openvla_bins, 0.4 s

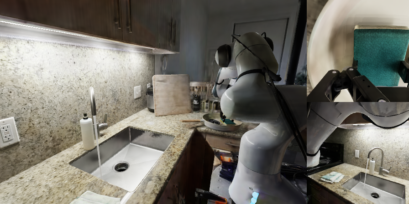R 582 157 1164, 1 92 38, -100 -1 5, 62. Camera 474, -1 -97 -25

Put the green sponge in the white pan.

128 137 130 127 128 128 64
